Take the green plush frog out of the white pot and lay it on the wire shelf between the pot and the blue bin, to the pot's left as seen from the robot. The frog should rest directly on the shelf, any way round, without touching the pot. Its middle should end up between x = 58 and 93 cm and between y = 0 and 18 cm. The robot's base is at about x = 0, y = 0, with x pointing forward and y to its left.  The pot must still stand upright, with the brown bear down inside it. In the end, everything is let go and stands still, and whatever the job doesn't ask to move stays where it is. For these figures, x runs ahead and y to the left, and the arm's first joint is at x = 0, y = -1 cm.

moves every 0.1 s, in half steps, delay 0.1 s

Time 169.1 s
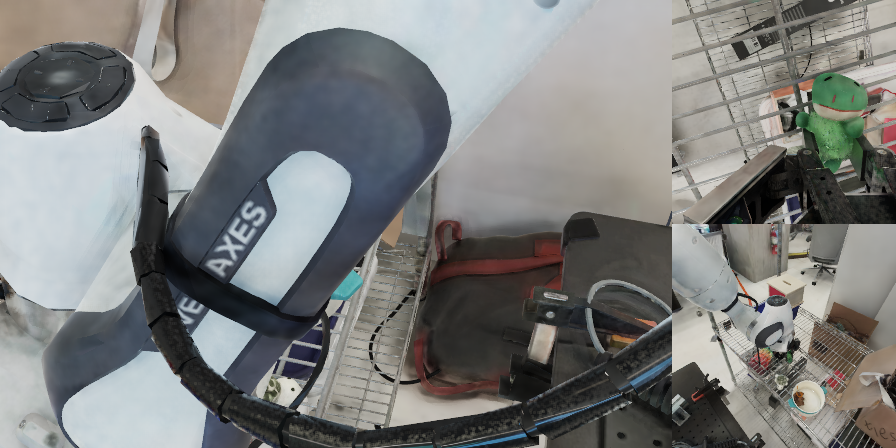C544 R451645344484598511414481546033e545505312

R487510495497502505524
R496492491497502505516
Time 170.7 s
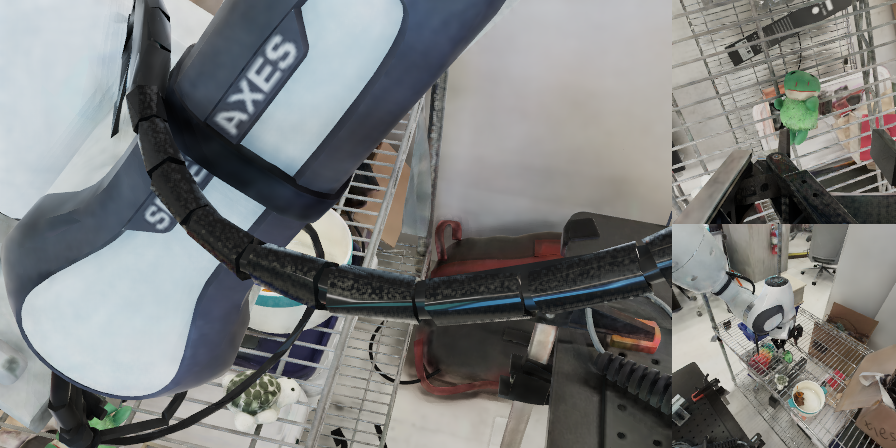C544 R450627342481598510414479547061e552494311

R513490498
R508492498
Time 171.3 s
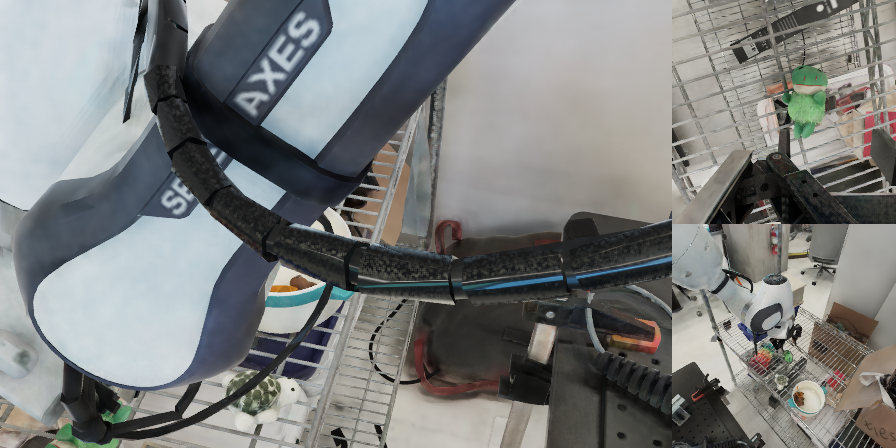C544 R452626342482598510414480547061e553492311

R496504500
R496502500
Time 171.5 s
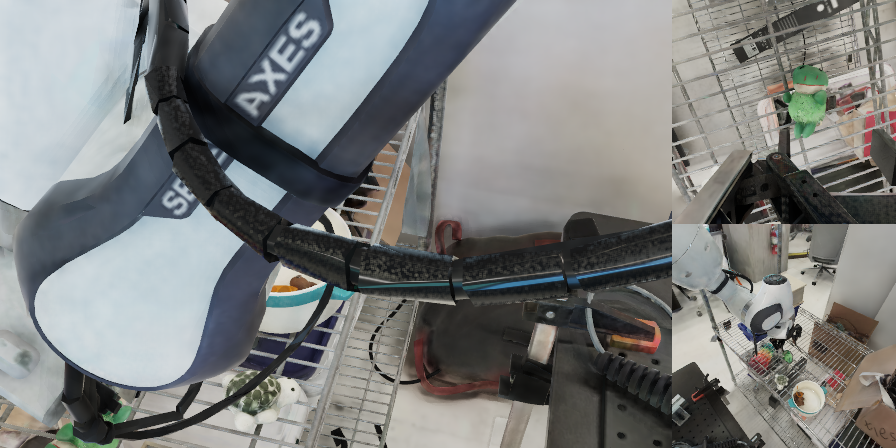C544 R452626342482598510414480547061e553492311

R496502500
R496502500
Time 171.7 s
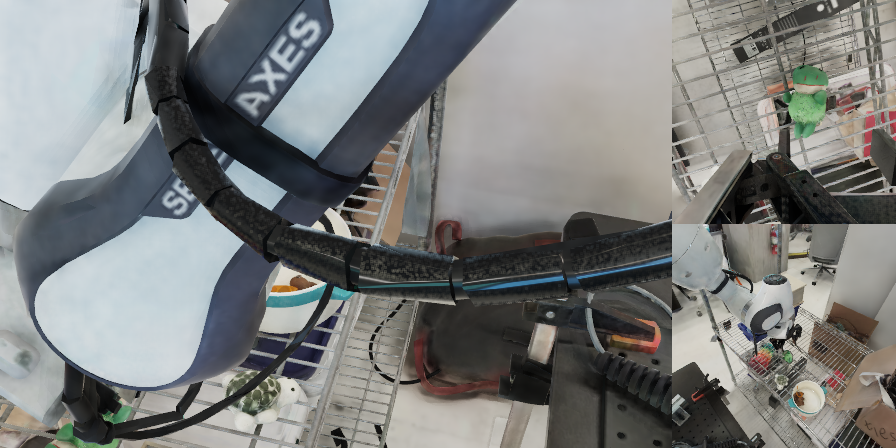C544 R452626342482598510414480547061e553492311

R496502500
R496502500
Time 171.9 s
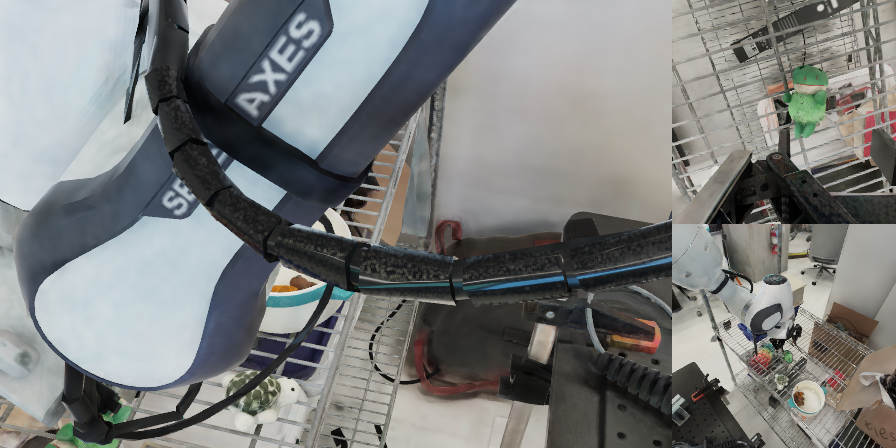C544 R452626342482598510414480547061e553492311

R496502500
R496502500
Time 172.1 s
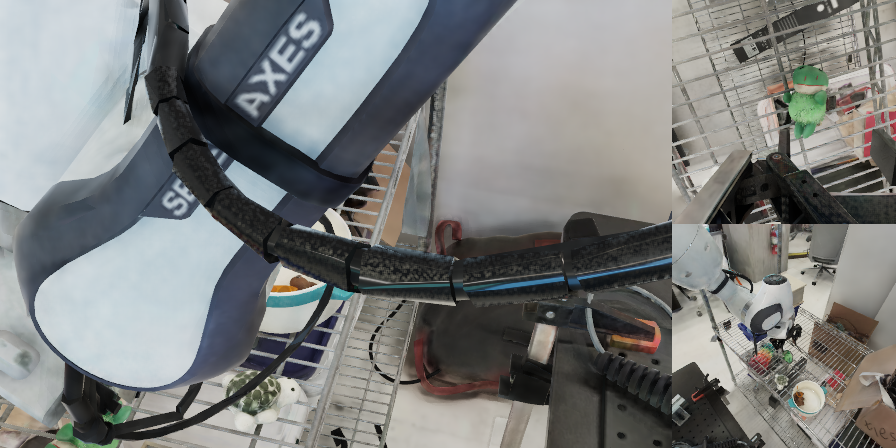C544 R452626342482598510414480547061e553492311

R496502502
R496502502
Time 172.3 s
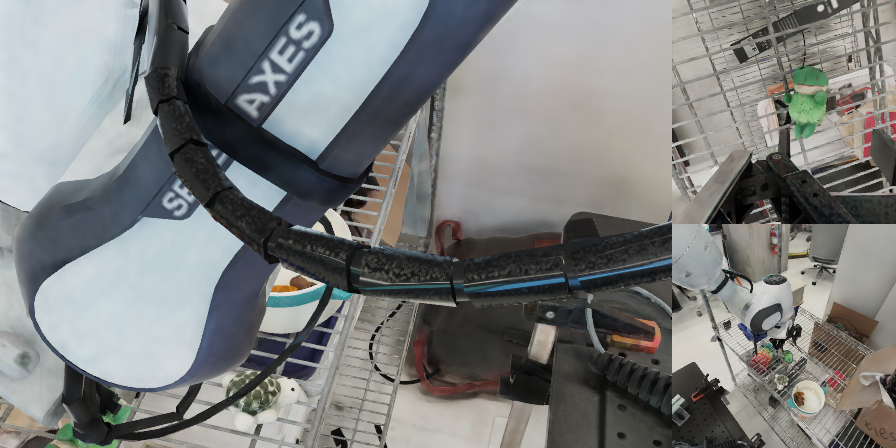C544 R452626342482598510414480547061e553492311

R496502502
R496502502
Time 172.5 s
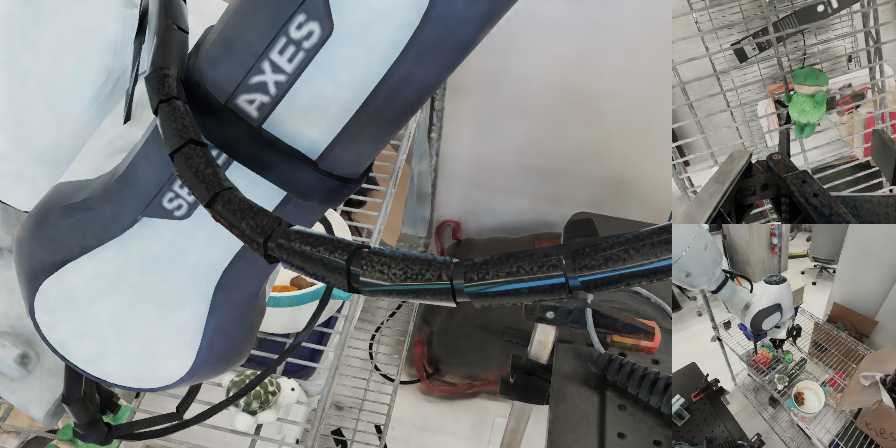C544 R452626342482598510414480547061e553492311

R496502502
R496502502
R496504502
R497504501
done
